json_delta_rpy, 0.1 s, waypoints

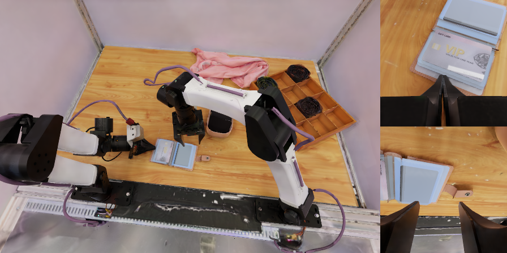R 199 28 69, 2 -10 -99, 20 -97 10, 53. L 181 173 21, 28 -90 -33, -96 -29 -2, 0. Camera -116 -3 714, 50 5 -86, 11 -99 0

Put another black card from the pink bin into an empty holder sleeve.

{"right": {"position": {"x": 22.3, "y": -23.9, "z": 23.4}, "rotation": {"roll": -0.4, "pitch": -1.5, "yaw": 16.6}, "grip": 0.65}, "left": {"position": {"x": -3.2, "y": 4.0, "z": -8.5}, "rotation": {"roll": 2.5, "pitch": 2.4, "yaw": 1.6}}}
